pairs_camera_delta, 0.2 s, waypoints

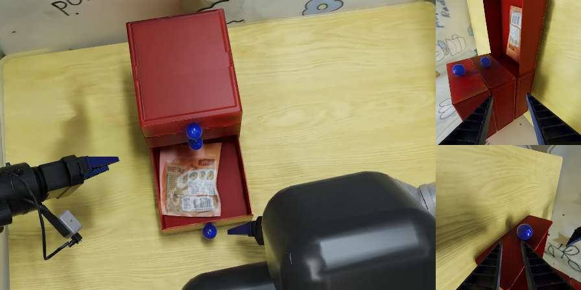R 37 178 1210, -77 21 60, -63 -15 -76, 30. L -208 39 1153, 79 -17 59, -51 34 79, 52. Camera 1266, 0 -27 -96

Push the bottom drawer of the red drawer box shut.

R: position x=-5 y=-29 z=+18 rotation rx=+2.8 ry=-1.7 rz=-0.1 grip=-1 | L: position x=+0 y=+0 z=+0 grip=+1
